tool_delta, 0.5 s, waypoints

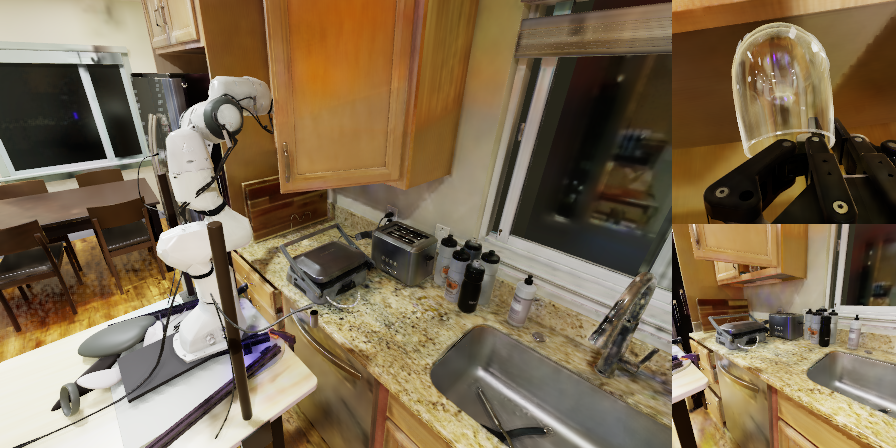R 64 247 1383, 49 75 44, -56 -11 82, 9. Camera 1089, 0 44 90, 100 0 0

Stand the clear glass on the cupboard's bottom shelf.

R500500500500500500491
